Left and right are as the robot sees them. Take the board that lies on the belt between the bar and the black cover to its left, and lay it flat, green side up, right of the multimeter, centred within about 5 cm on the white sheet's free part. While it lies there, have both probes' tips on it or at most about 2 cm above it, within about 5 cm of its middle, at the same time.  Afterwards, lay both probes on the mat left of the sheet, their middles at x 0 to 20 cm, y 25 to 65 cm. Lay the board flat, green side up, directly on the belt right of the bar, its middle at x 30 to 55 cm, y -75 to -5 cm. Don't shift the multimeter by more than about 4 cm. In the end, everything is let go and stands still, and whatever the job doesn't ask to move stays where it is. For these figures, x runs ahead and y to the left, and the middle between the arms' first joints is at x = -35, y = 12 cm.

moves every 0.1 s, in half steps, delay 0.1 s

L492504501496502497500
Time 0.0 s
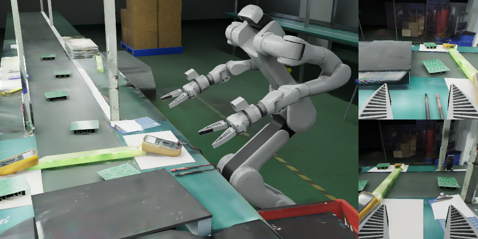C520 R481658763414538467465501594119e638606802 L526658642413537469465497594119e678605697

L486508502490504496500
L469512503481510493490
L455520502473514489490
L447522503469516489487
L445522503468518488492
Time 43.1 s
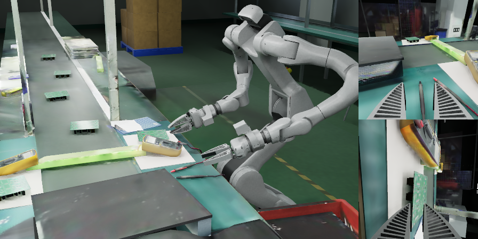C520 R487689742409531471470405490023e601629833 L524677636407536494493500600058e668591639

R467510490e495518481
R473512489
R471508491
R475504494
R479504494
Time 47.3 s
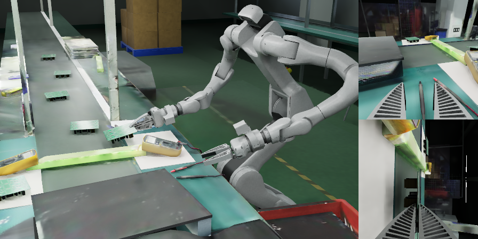C520 R436682736411521459481402492003e569641829 L524677636407536494493500600058e668591639

R433506490502496498498e457514476
R433508490
R433512490501498496498
R433514490
R441516490503498496498
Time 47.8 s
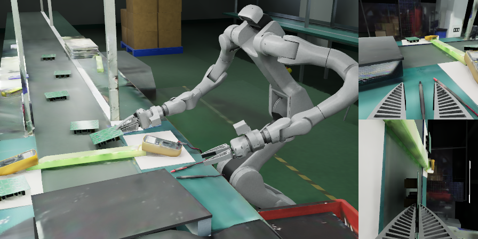C520 R418684734412523458479403490003e559643824 L524677636407536494493500600058e668591639

R449524489503498494498
R467530490503498492514
R485536493503500492507
R499536496503500492509
R505534497503498492500
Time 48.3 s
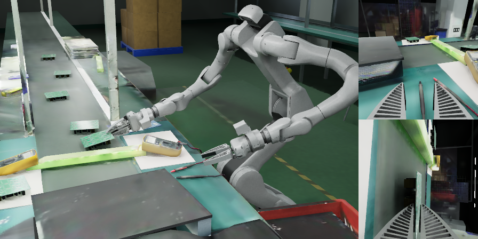C520 R410690734414528458474404488011e551645820 L524677636407536494493500600058e668591639

R507524497503498496510
R507518497500498498509
R512512500500500498505
R518508503
R534502512
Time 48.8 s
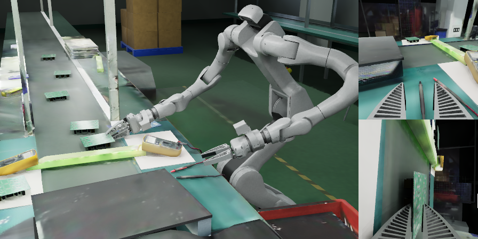C520 R411692733414529458474404487020e552644821 L524677636407536494493500600058e668591639

R547500522
R554488528503500496506
R556478530503500496506
R554468528503500496519
R553468523503500496517
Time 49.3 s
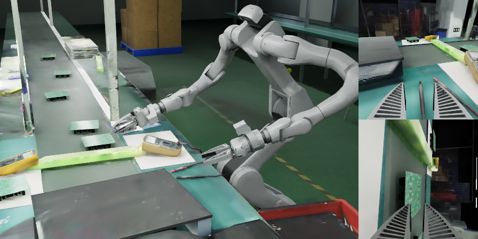C520 R421683738414529458474404487033e558641829 L524677636407536494493500600058e668591639

R542480517503498496517
R530496513503498496510
R519506509501500496505
R511512506
R507512505
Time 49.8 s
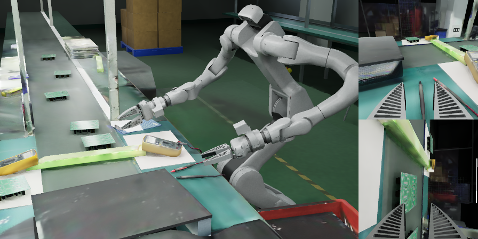C520 R427677740415529457474404487048e562636835 L524677636407536494493500600058e668591639

R505512505
R505512505
R504510503
R502506502
R502504500
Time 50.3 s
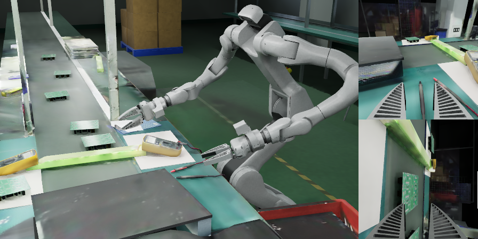C520 R427678741415530457473405487048e562636835 L524677636407536494493500600058e668591639

hold
hold
hold
hold
hold
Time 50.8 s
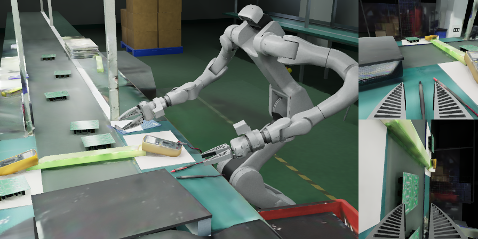C520 R427679741415530457473405487048e562636835 L524677636407536494493500600058e668591639

hold
hold
hold
hold
hold
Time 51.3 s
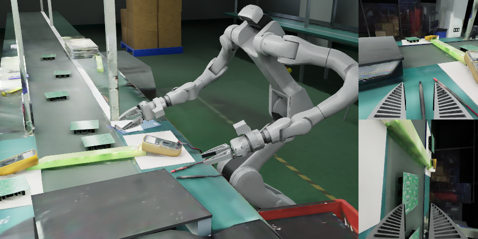C520 R427679741415530457473405487048e562636835 L524677636407536494493500600058e668591639

done
